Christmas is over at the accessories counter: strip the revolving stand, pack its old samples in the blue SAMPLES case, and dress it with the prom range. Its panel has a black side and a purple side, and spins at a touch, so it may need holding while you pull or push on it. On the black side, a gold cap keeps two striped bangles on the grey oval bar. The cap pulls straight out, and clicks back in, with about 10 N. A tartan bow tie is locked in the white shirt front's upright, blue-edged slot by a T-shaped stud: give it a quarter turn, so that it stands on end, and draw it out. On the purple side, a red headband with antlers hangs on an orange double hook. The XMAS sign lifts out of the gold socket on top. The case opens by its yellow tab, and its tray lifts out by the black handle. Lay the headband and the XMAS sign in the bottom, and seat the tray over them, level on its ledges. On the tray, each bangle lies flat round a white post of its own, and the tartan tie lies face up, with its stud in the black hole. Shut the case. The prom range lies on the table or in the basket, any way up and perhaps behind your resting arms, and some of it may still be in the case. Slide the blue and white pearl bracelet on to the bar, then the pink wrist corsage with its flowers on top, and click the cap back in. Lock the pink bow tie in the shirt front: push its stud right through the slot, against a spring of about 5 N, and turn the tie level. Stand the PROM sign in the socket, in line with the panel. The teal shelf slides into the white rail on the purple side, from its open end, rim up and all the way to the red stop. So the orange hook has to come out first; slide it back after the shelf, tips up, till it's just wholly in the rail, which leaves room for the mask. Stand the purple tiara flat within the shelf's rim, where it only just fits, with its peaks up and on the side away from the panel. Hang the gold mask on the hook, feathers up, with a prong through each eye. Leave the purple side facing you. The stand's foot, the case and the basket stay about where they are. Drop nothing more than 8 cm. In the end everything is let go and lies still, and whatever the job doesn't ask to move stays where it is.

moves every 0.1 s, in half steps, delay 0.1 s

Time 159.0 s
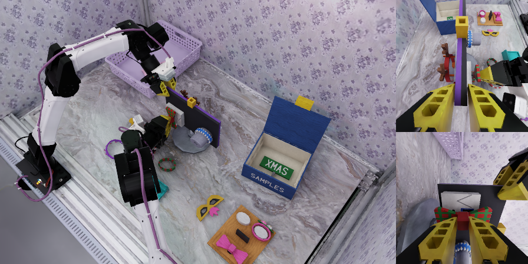C556 R477736426559502581499400504018 L478719440553571454435498424018

R500484504508502505490 L497504497
R500484504508500503490 L497504497
R498484505507500502490 L497504497
R497486503 L497504497
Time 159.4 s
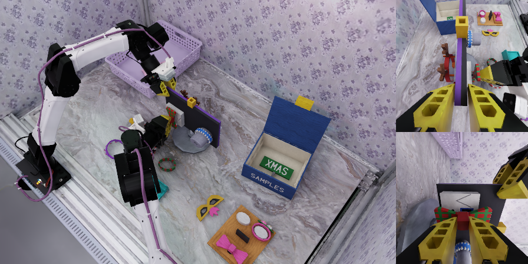C556 R477736426559502581500400502018 L478719440553571454435498424018

R499488503 L497504497
R499490503 L497504497
R499492503 L497502499
R500494500
